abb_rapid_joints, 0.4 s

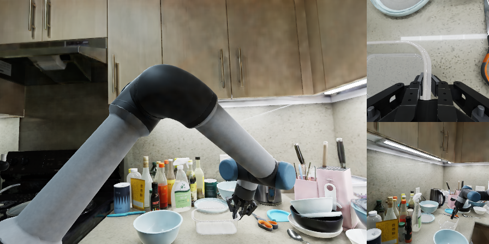R joints -203 -50 84 -125 -67 -53, 736 -65 54, 18 36 -92, 53 -82 -22, 8. Camera -33 -301 395, 84 53 8, 54 -84 -4
MoveAbsJ [-203.3,-50.4,84.1,-125.1,-66.8,-53.4], vmax, fine, tool0;
g_MoveTo 8.2;

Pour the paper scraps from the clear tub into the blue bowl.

MoveAbsJ [-203.5,-49.8,84.3,-126.0,-66.8,-53.3], vmax, fine, tool0;
g_MoveTo 0.0;
